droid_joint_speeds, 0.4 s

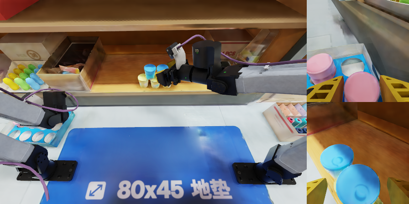R joints 45 93 59 14 -6 -2, 337 -35 220, 59 73 -34, 78 -63 0, 71. L joints -3 90 13 33 -68 -43, 238 541 66, 32 91 -26, 95 -32 1, 41. Camera -82 -3 555, 60 2 -80, 1 -100 -1

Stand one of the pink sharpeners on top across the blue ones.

[-0.05, -0.44, -0.40, -0.12, 0.01, 0.01, 0.23, 0.00, -0.56, 0.12, -0.66, 0.00, 0.01, 1.00]
